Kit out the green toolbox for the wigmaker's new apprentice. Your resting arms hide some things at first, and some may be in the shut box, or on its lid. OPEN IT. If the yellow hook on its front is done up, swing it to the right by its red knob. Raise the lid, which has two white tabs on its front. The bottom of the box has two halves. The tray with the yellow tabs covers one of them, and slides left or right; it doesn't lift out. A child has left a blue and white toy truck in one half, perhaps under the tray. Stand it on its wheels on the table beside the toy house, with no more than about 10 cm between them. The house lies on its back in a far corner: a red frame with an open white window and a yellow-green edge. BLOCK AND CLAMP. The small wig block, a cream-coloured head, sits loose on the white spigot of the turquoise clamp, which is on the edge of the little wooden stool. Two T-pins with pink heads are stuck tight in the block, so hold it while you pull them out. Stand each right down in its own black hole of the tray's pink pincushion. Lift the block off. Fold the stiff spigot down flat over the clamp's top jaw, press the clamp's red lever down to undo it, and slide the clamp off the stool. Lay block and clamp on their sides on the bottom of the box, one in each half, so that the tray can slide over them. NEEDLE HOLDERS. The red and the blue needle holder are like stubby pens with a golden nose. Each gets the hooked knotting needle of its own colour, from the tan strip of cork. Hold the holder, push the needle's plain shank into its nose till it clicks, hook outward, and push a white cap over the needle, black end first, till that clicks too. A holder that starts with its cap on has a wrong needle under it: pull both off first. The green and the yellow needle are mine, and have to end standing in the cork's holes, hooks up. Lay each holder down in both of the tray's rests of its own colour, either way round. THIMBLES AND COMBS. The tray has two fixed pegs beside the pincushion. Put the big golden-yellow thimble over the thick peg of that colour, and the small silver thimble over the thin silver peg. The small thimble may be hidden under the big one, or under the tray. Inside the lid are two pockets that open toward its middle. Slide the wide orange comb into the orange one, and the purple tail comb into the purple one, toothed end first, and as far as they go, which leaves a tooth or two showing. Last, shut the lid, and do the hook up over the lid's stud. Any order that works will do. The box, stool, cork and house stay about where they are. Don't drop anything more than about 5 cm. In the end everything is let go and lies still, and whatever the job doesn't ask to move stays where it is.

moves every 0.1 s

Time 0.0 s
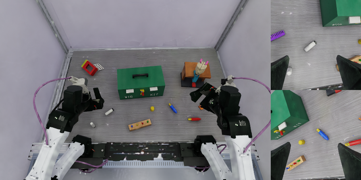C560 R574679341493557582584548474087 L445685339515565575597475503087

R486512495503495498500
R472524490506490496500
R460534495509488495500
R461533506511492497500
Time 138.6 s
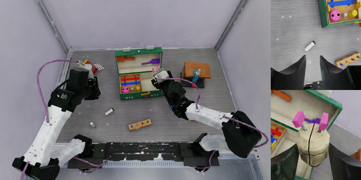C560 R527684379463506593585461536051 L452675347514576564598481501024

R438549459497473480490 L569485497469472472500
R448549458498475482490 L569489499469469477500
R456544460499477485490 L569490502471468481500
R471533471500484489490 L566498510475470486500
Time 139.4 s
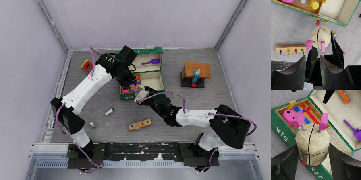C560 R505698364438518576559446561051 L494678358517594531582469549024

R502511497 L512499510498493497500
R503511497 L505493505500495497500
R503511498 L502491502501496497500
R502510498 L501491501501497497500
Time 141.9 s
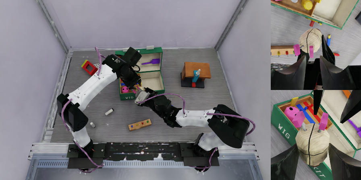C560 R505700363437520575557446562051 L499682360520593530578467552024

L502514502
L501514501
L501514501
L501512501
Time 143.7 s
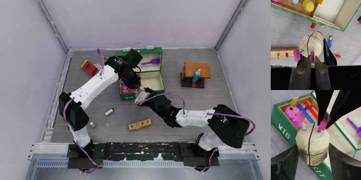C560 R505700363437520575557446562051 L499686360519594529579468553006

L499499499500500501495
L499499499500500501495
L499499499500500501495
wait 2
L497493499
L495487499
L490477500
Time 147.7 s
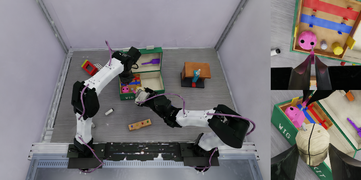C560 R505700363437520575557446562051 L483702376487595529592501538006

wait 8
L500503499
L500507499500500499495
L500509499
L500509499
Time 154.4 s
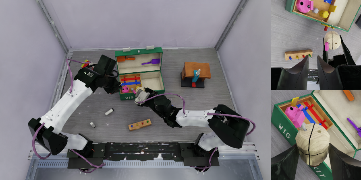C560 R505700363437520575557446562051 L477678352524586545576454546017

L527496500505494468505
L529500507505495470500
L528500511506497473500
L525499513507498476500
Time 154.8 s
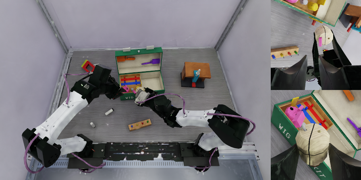C560 R505700363437520575557446562051 L482682350541577549561437549020

L521499512507499479500
L518499511506499482500
L515502510505499485500
L513506509505500488500
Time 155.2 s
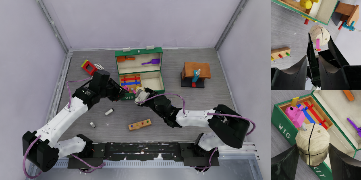C560 R505700363437520575557446562051 L485685351550570551551429548020

L510502508504500491500
L508497508504500493500
L507491509504500495500
L506492508503500495500
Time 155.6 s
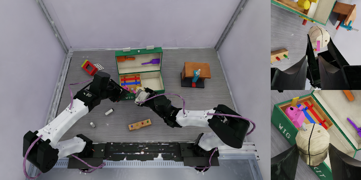C560 R505700363437520575557446562051 L486687351552567553549426546020

L505494506502500496500
L505495505501500497500
L504496504
L503499503
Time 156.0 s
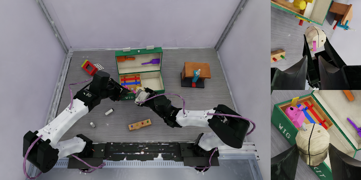C560 R505700363437520575557446562051 L486685352554565554547424545020

L502500502
L501500502
hold
hold
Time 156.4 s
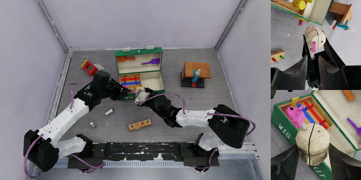C560 R505700363437520575557446562051 L487686353554565553547424546020

hold
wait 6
L508503503500500499500
L515509507
L518512508
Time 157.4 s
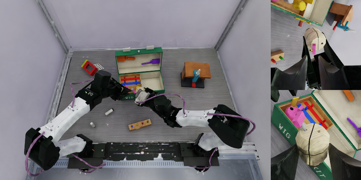C560 R505700363437520575557446562051 L488687354554566552547425547020

L518512507
L515506505503499498500
L511504505503498499500
L508506504503498499500
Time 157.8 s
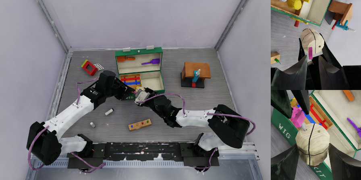C560 R505700363437520575557446562051 L492688355556565552545424546020

L506509503
L504509501
L502509500
L501510499
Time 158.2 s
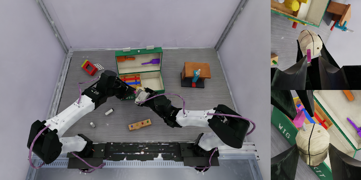C560 R505700363437520575557446562051 L493688356556564553545423545020

L501510498
L501509498
L501509498
L501509498
L499507499
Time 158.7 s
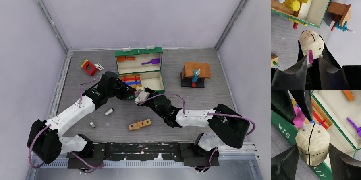C560 R505700363437520575557446562051 L494690356555563554545423545020

L499504499
L499502500
hold
hold
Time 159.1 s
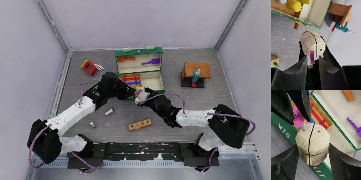C560 R505700363437520575557446562051 L494690356555564554545423545020

hold
hold
L500501499499500501480
L500501499499500501480
L500501499499500501488
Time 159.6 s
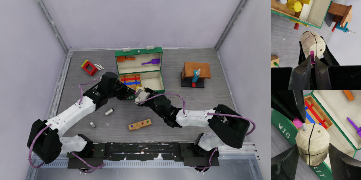C560 R505701363437520575557446562051 L494691356555564554545423545006

L500500499499500501495
L500500499499500500495
L500500499499500500495
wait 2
L495496498
L490492496
L482485492
L475478488
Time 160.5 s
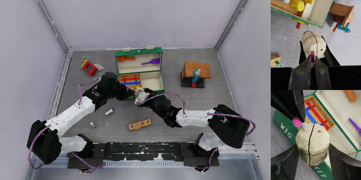C560 R504701362435521573555447564051 L492690355554565553545424547006

R502499502 L474470494501503507495
R503500503 L478466500502505515495
R506499501 L480479506501509526495
R508497498 L476499509500511533495
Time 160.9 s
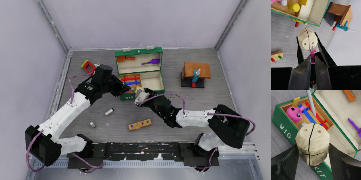C560 R505700362436520575557446562051 L488680356549570553555429544006

R510496495 L468522506497514541495
R512498493 L462531503495517545495
R512503492 L460528506495520545495
R512509492497500496490 L460523509495523545495
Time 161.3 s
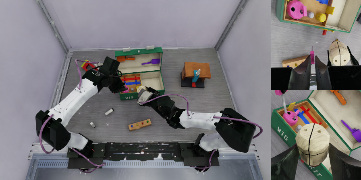C560 R507695361436515576559447561051 L481688359525587542584459536006

R512511492496500496490 L467524519494524541495
R512511492496500496490 L474526528493524539495
R513510492496500496490 L488526536494519529495
R513509493495500496490 L497524539496514521495
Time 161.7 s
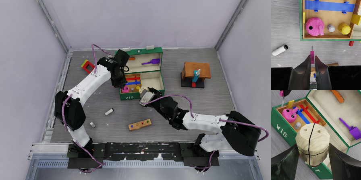C560 R510694360437515576560447560051 L478698369502595531598492519006

R515509493495500496490 L499515530499509513495
R516509492494500496490 L499505522501506508495
R519508490493500495490 L497496512502503504495
R520508489491501495490 L496492507503502502495
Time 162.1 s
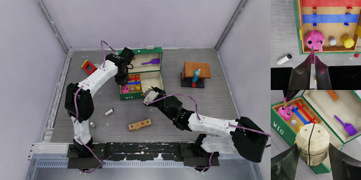C560 R515690359439516577561447559051 L479703375496595530599499514006

R525504490489502495490 L496493504502501502495
R528502492486503495490 L495494503
R532496497482506495490 L495494503
R532488500479507496490 L495494503
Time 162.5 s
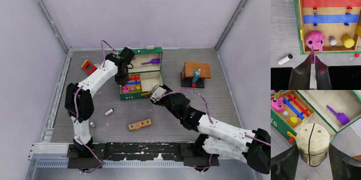C560 R525685359445521581566451558051 L478702375496595530599500513006

R531487503475510496490 L497494503
R532492504471511496490 L497496502
R538504500465514497490 L498497502
R543515496461516498490 L498499501
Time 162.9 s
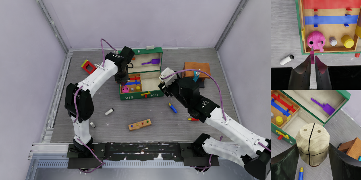C560 R537672363457534584576464553051 L478701375495595531599501512006

R551533485457520501490
R556545475454524503490
R555556462455525506490
R550560454456526508490
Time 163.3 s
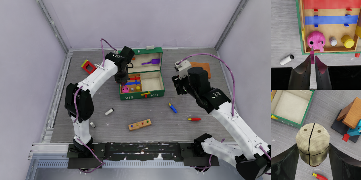C560 R556679361477559577591484539051 L478701375495595531599501512006

R534551457465520508490
R521539463473514507490
R508529472481506505490
R501523480486502503490
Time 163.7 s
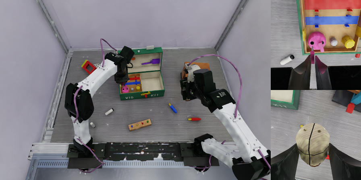C560 R564687353485572568597496526051 L478701376495595531599501513006

R498519485489500502490
R497516487490499502490
R497515488491499501490
R498515489491498501490
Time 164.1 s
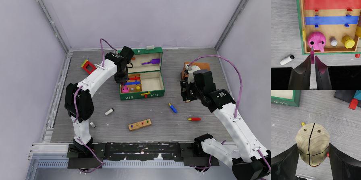C560 R563688352484574566597498526051 L478701376495595531599501513006

R499513490492499500490
R499510493494499500490
R499507497496499500490
R499503499
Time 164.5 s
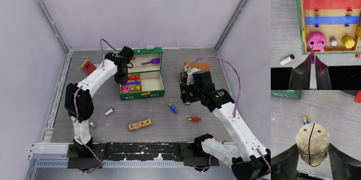C560 R563691349483577561596500527051 L478701376495595531599501513006

hold
hold
R501499502
R501499502
R500499502
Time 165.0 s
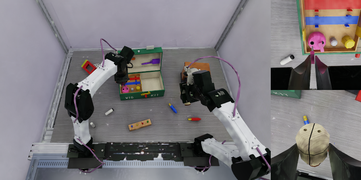C560 R563691349483578560596501526051 L478701376495595531599501513006

R500498502
R500499501
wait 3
L500504500
L499509500500500499495
L499511500
L500509500
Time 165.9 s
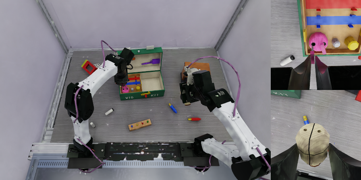C560 R563691349483578560596501526051 L477704375494595530599502513006

L502503502
L503499502
L503499502
L503499502
L503499502
L503499502
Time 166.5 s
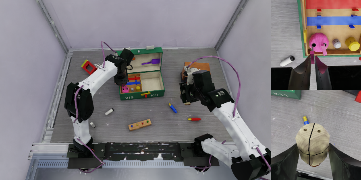C560 R563691350483578561596500527051 L477705375494595530599502513006

L503499502
L502498501
L501498499
L500498498
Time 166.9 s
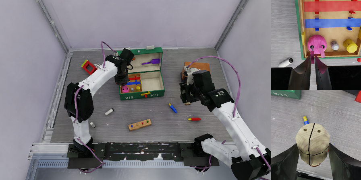C560 R563691350483578561596500527051 L478705376495595532599501513006

L500498497
L500498497
L499498498
L499499498
L499499498
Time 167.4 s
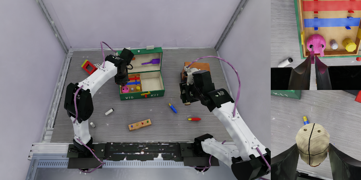C560 R563691350483578561596500527051 L478704376496595532599500513006

L498500498
L498500498
hold
hold
L499501500
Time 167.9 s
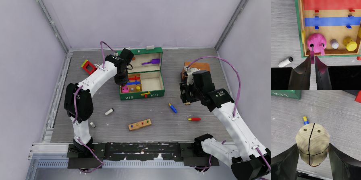C560 R563691350483578561596500527051 L478704375496595531599500513006

L499503500
L499503500
L500503500
hold
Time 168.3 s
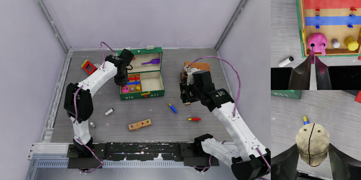C560 R563691350483578561596500527051 L477705375496595531599501513006

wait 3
L500505502
L500509502
L500512501
L500514501
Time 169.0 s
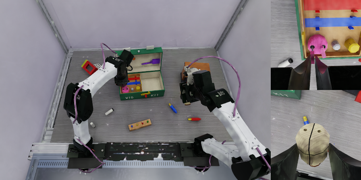C560 R563691350483578561596500527051 L477707375496595531599500513006

L500510500
L500506500
L500503500
L500502500
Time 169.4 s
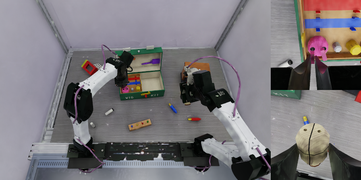C560 R563691350483578561596500527051 L477708375496595531599500513006

L500502500
L500502500
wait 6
R489487517498487492490 L500501500499500500514
R478474535496473485490 L501501500499500500508
R466469551495461480490 L501501500499500499506
R458477557494453478490 L500501500
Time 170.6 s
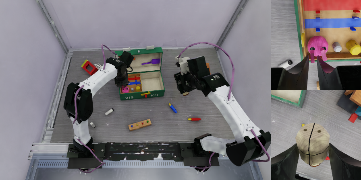C560 R557683363480581555588490546051 L477708375496595531599500513014

R457500547492449477490 L500490500
R457508540492446478490 L500479500
R454521539493446480490 L490466486
R452534539493445482490 L482455473502500499500
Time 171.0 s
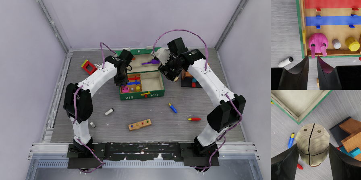C560 R543686381475589539553479582051 L476705374496595530599500513014

R452548534493448485490 L465452457505502498500
R453554530494450487490 L452448447509503497500
R459549523495458491490 L440453454517506496500
R463542517496464494490 L437461466524509497500
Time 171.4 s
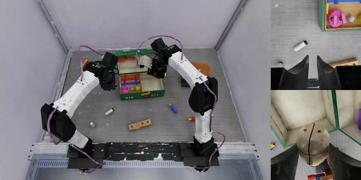C560 R529704394474594522511480597051 L461690359500592540599495511014

R473527508497474497490 L439476470528511500500
R481515503497482499490 L445485472531513502500
R489505497497489500490 L457492471529513505500
R492500495498493500490 L465494471527511506500
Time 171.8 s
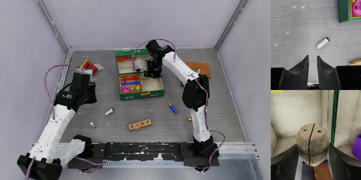C560 R524709398473595518494480598051 L441687344502578563600495504014

R495500492497495500490 L480494482521510506500
R496501491496496500490 L488496491515508505500
R496501490496497500490 L497495502508506503500
R496501490496497500490 L501499507504504502500
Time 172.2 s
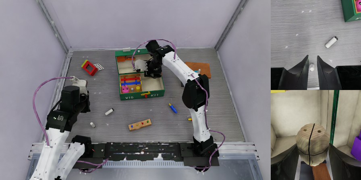C560 R524709397473595517492480598051 L435687338502568573600499497013

R496501491496498500490 L503497508503503500500
R497501494497499500490 L504497508503502500500
R498501497 L504496508503502499500
R500502499 L504496508503501499500
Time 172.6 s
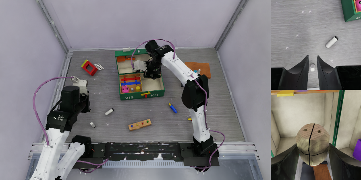C560 R523709396472595515490482598051 L435687338503567574600500496013

R501503499 L503497508503501499500
L503498506
L502500504
hold
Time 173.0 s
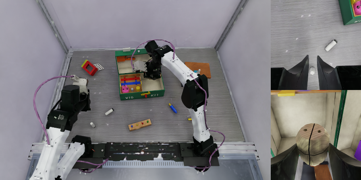C560 R523710395473595514490483598051 L436686340504565575600499496013

hold
hold
hold
R499510500
R499520498
